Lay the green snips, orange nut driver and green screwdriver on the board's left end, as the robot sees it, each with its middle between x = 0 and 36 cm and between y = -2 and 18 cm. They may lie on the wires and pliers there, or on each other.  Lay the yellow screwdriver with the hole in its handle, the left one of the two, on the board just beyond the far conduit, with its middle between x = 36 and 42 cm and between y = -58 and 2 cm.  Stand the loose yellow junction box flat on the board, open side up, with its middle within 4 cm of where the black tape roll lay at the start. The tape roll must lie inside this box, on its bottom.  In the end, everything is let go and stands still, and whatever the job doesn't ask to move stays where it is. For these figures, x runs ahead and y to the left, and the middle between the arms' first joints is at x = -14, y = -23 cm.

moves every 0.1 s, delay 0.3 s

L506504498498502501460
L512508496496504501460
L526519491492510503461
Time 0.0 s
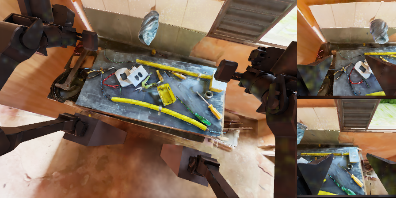C571 R581594317520562576597501475087 L437597358521565573596500472086

L538527487488514505482
L550537483484518508500
L557540480483521509500
L560542479483522511500
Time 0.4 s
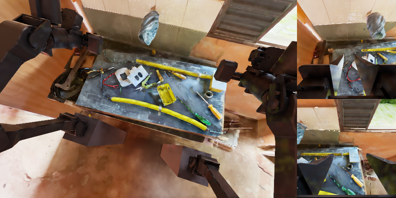C571 R581594317520562576597501475086 L444603355525572565593500464030

L559542479483522512500
L558542479485521513500
L559542479486522514500
L559542478487522516500
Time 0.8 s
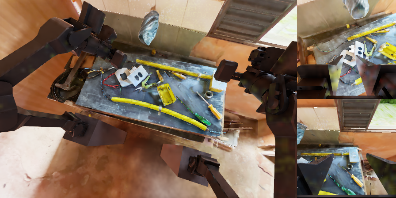C571 R581594317520562576597501475086 L466619347529588538579500439031

L558541479488522517500
L551535482491519516500
L544531484492517514500
L529521490495511509500
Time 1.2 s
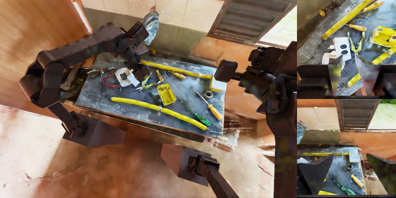C571 R581594317520562576597501475086 L490636339517598511558499418031

L519513494497507506500
L509504498499503502500
L502501499
hold
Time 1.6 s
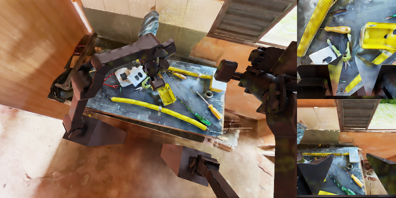C571 R581594317520562576597501475086 L505648333502600499540499408031

hold
hold
hold
L502508502501502500500
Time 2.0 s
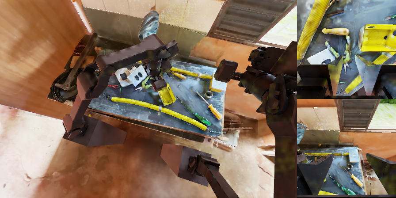C571 R581594317520562576597501475086 L507649333500600498539499408031

L503516503501503500500
L502526503
L500533502
L500527501
L500517501
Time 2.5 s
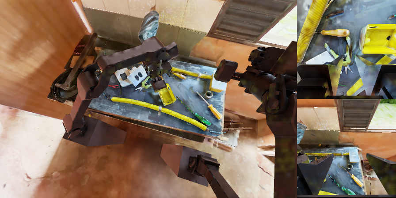C571 R581594317520562576597501475086 L507652334500600499536499407031

L500507501500500500468
L500503500500501500468
L500500500500501500482
L500500500500500500484
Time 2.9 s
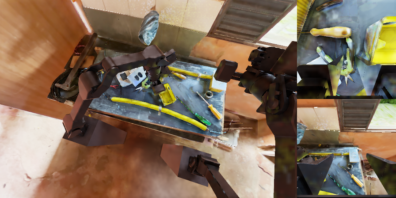C571 R581594317520562576597501475086 L507661334500600499536499407025

L500500500500499500484
L500500500500500500484
L499494497
L499489494
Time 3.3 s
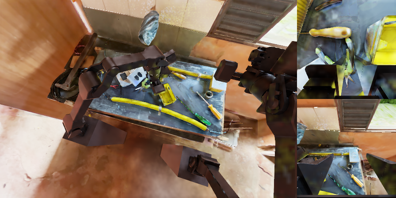C571 R581594317520562576597501475086 L507662334500600499535499406016

L499476496
L499467498
L499469500
L499478500
L500490500
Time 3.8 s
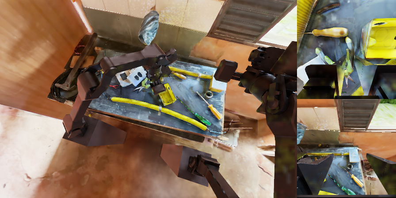C571 R581594317520562576597501475086 L507656333500600500535499406016

L500496500
hold
hold
hold
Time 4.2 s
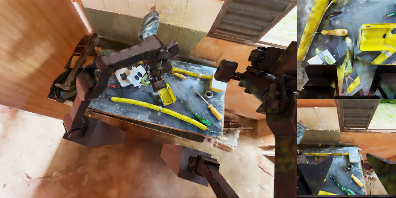C571 R581594317520562576597501475086 L507648333500600499535499406016

hold
R501507497498497500460 L494499504500502500490
R503513493497494501460 L487495508500505500490
R507530485492486501474 L470491518501512500490
R508544478489480501500 L456488525501518500490
R511558470485474500509 L440493530501524501490
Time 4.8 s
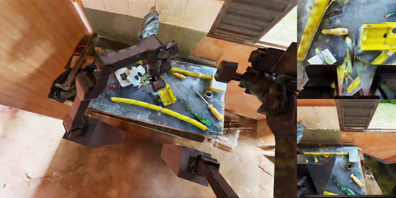C571 R581596316518563576597500476061 L505648333500600499534499406016

R507538481490483499500 L462497518501516501490
R502514494497493500500 L487500505500506501490
L502499498
L501499499
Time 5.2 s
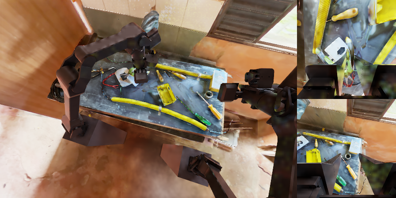C571 R585613307498574567600500504046 L488644343500600499510499400016

hold
hold
hold
R501505497497498500500 L495499504501503499516
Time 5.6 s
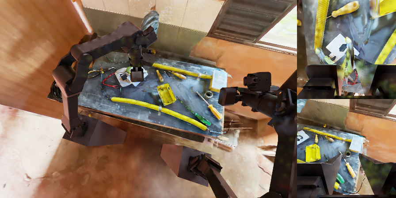C571 R585614306496575566600500506046 L486644343500600499508499400016

R502511494495497500500 L489500508501505500516
R505525487490492499500 L474501518500511501515
R509537481486488498500 L464501526500516501500
R511550474484480497500 L451500535501521501500
R513557470485475496500 L445500540501524501500
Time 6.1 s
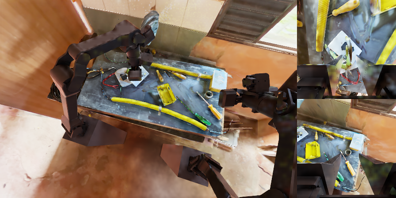C571 R586617305494578562600500509046 L483644346500600500502500400033

R511552472489475496500 L442500541501525501500
R509544477493477497500 L443500540500525501500
R507529485496484498500 L454507533500521501500
R505519491498489499500 L465514525500516500500
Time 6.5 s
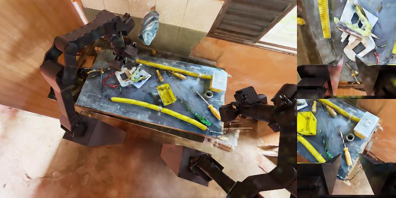C571 R590637294483589542593500537046 L464644360500600500473500404031

R502508496499495499500 L482525514500508500500
R500503498 L492532507500504500500
L498531501
L500524500
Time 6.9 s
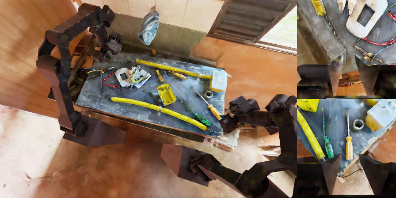C571 R593648288477592533583500556046 L446647372501600500449500414031

L501517500
L500513500
L499507500
L500503499
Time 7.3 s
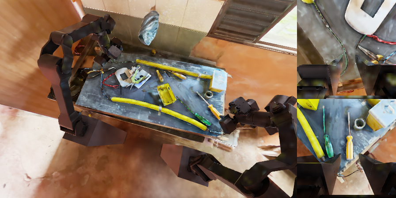C571 R593648288477592533583500556046 L445658373501600500447500415031

hold
hold
hold
hold
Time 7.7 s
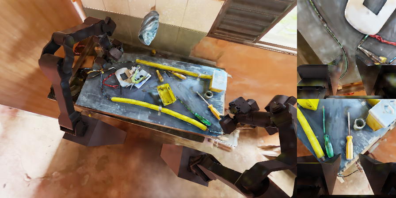C571 R593648288477592533583500556046 L445660373501600500447500415031

hold
L500492500
L500484499
L502466499500498500500
L503454497
L514461490500489499518
L524475483500481499518
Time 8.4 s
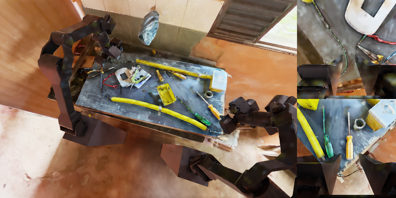C571 R593648288477592533583500556046 L446656373501600500447500415031

L537490476500471499509
L545496470499466499500
L548500467499463499500
L549500467499462499500
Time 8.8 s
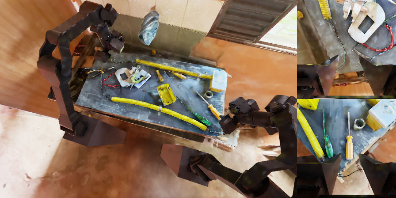C571 R593648288477592533583500556046 L453643368501600500464500407051

L549501467499463499500
L550502467499463499500
L545504471499466499500
L540505473499468499500
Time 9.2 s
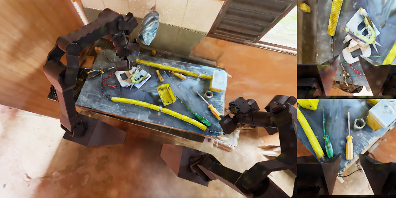C571 R593648288477592533583500556046 L472642355501600499514499401050

L527505482499478499500
L518503488500486499500
L508501496500494500500
L503501499
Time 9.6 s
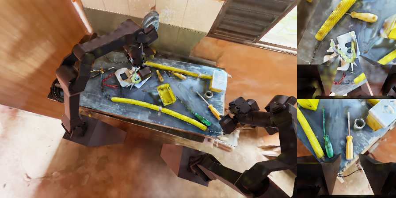C571 R593648288477592533583500556046 L489644344500600500556499417050

hold
hold
hold
hold
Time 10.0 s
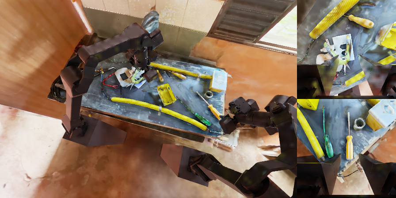C571 R593648288477592533583500556046 L492645342500600500563499422050

L501504499504501503482
L501508499507501506482
L503517498512501510494
L504523499516501512508
L501526502511501508500
L498525505505500503500
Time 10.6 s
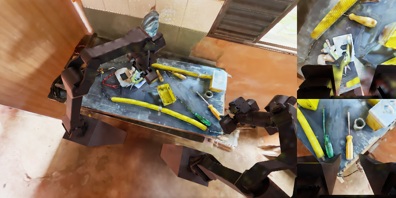C571 R593648288477592533583500556046 L492647341495600506561508421029

L497518505
L498513503
L500505501500500500468
L499502500500500500468
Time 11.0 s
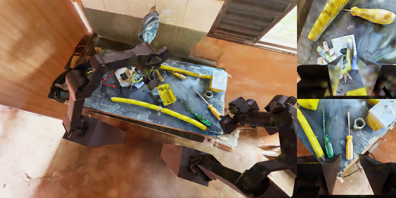C571 R593648288477592533583500556046 L493657342486597519559524423032

L500500500500500500481
L500500499499500500484
L500500499499500500484
L500500500500500500484
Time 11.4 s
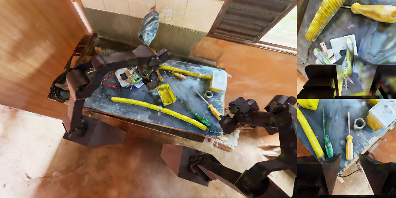C571 R593648288477592533583500556046 L492659343486597520559524423017

L500492500
L501485499
L503471498493500495490
L502462498486501490490
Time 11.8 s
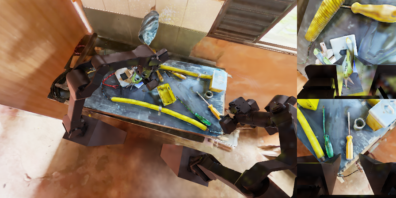C571 R593648288477592533583500556046 L492658343486597519559524423017

L502467499485501488490
L501477498487501490490
L501490499494500495490
L500496499
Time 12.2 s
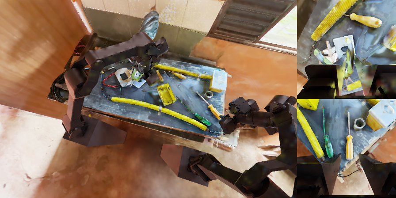C571 R593648288477592533583500556046 L493648342494600507561510421017

hold
hold
hold
hold
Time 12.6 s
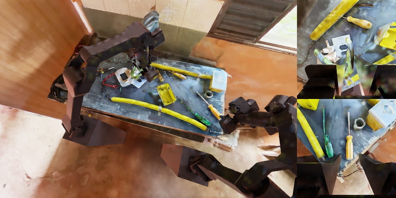C571 R593648288477592533583500556046 L493644342500600499561499421017

L495499504500504499490
L489499507500508500490
L477500515500517501490
L467500522501524501490
L456501528501532501490
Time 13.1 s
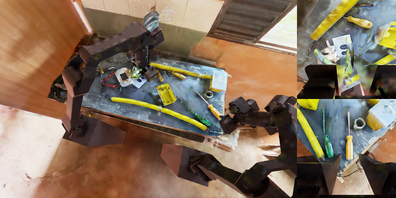C571 R593648288477592533583500556046 L492644343500600499559499419017

L451502531501535501490
L449500532501537501490
L449500533501537501490
L450501532500536501490
